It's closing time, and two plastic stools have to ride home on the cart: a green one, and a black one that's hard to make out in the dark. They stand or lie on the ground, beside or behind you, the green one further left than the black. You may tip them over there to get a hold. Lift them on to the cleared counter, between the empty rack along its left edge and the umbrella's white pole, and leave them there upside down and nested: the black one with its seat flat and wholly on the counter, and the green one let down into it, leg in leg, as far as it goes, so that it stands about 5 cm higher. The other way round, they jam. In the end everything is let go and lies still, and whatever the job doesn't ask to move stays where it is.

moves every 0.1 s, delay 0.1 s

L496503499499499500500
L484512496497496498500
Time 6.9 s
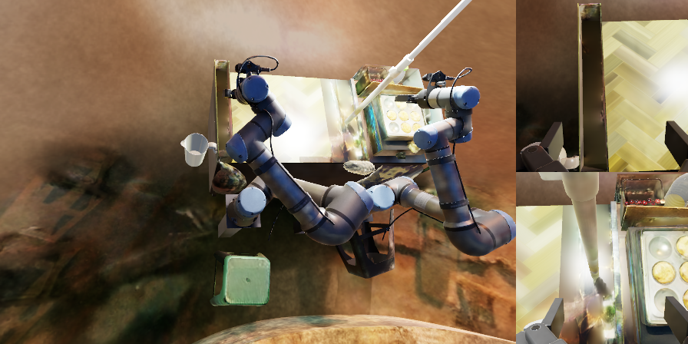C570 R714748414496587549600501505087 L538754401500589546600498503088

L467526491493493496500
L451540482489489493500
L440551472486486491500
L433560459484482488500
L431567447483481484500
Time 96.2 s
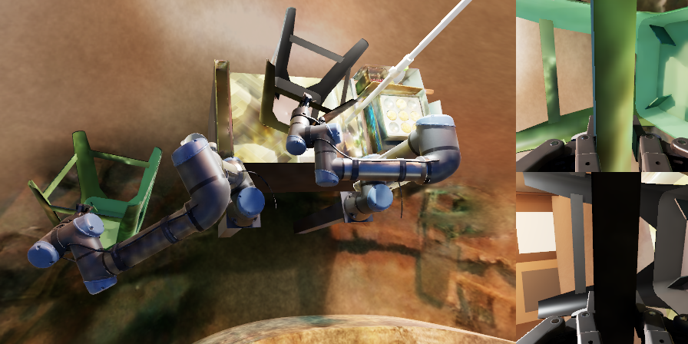C570 R608766415530536589488593466032 L402811296506584554486554417030

R496506490503500499490 L502483509
R496506491503500498490 L502484509500498500490
R496506491503499498490 L502484509500498500490
R496506491503499499490 L502483509
R496506490503499499490 L503483509501498500490
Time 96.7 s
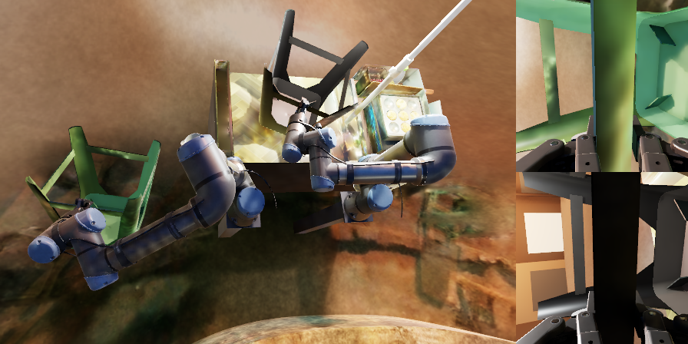C570 R607769411530531590490595470032 L403805300505584554489555417030

R496507491503500499490 L503483509
R496507491503500498490 L502483509500497500490
R496507491 L502483510
R496507490503500499490 L503483509500497501490
R497506491 L503485509
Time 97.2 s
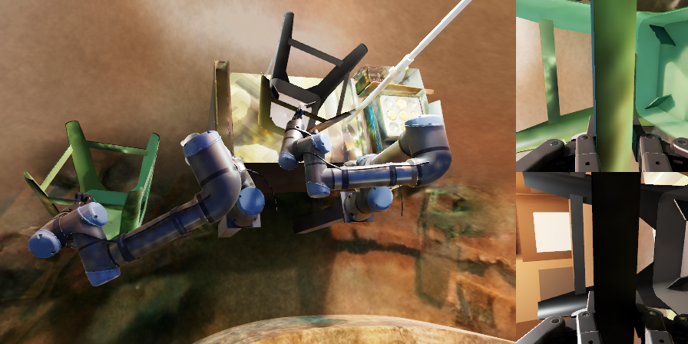C570 R605772407531527591491596474032 L405799303504584555492555417030

R497505492503500499490 L503485508
R497504494 L502487507500499500490
R497504494 L502487507
R498503495501499499490 L501488506500498500490
R498503495 L501488506
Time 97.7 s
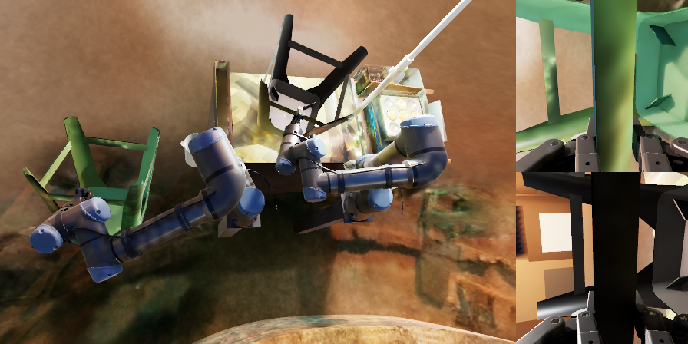C570 R604774404531524592492597477032 L406794306503583555494555417030

R498503496 L501489505
R498503497502500499490 L501490505
R499503497 L501491505
R499503497 L501492504501499501490
R498502497 L501492504
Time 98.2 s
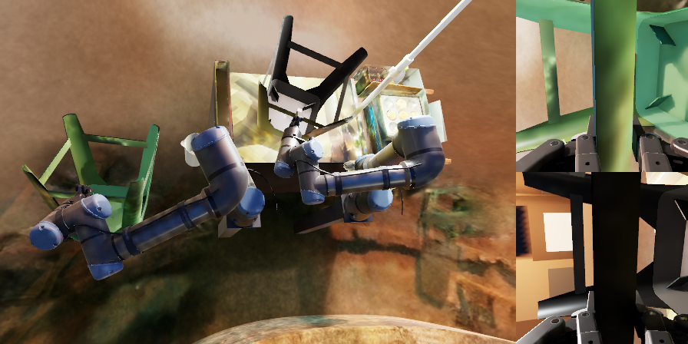C570 R604775402531522592492598479032 L407791308502583555495555417030

R498502497 L501493503
R499502498 L501493503
R499502498501499499490 L501493503
R499502498 L500493503500499500490
R499502498 L500494503
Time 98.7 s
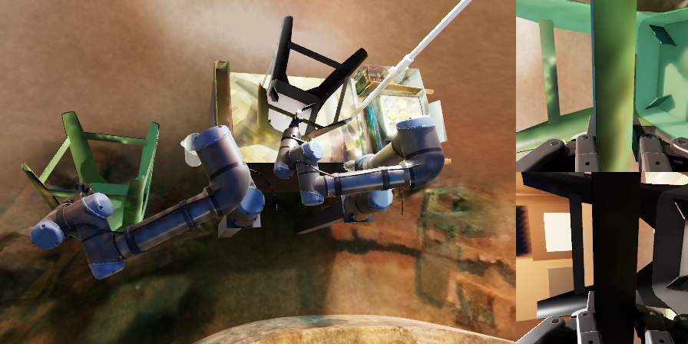C570 R603776402531522593493598480031 L408789309502583556496556417030

R499501498 L500494503
R499501498 L500494503
R499502498 L500494503
R499502499 L500494503
R499502498501500499490 L500494503
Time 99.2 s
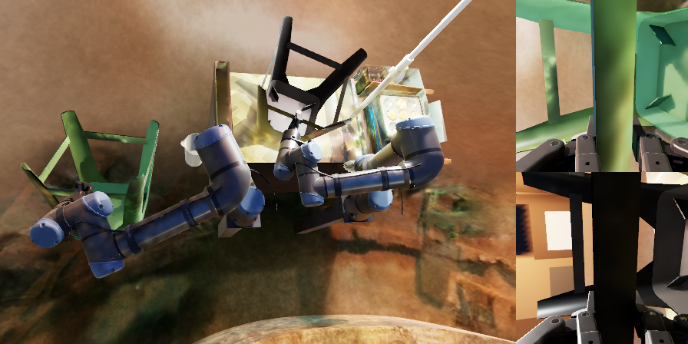C570 R603776401531521593493598480031 L408788310502583556496556417030

R499502498 L500494502
R500501498 L500494502
R499501499 L500494502
R499501498 L500494503500499501490
R499501498 L500495503
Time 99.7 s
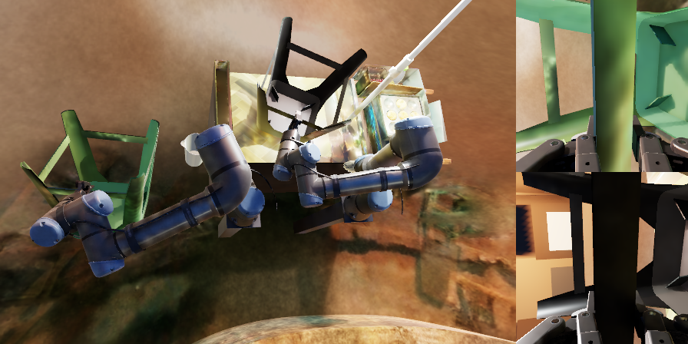C570 R603777400531520593493598481032 L408787310502583556496556417030

L500496502
L500497501
R499501500501500499523 L500497501
R500500500501500500523 L500497501
R500500500500500500523 L500498501
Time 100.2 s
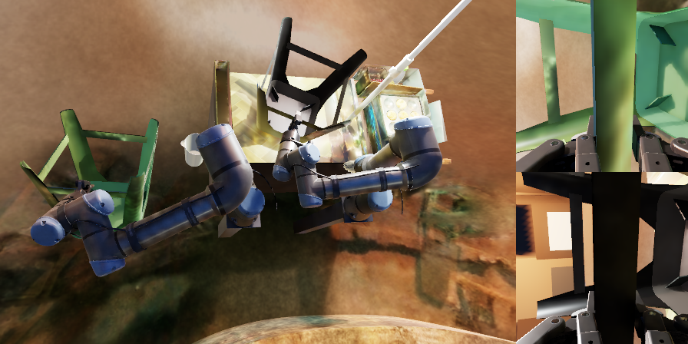C570 R603777400531520593494598481035 L408786311501583556497556417030

R500500500500500500516
hold
hold
hold
hold
